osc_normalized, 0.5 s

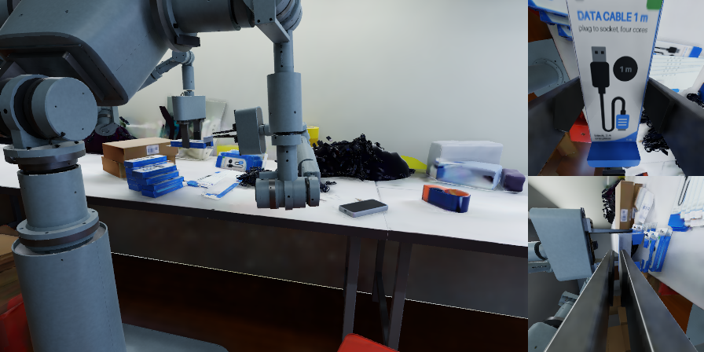R 399 -78 225, 16 98 -14, -5 -13 -99, 5. L 416 36 186, 0 0 -100, 99 -16 0, 62. Camera -647 -542 382, 93 26 -26, 27 -96 0

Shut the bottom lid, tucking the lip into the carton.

[0.026, 0.136, 0.079, -0.248, 0.036, 0.002, 1.00, 0.000, 0.000, 0.000, 0.000, 0.000, 0.000, -0.09]
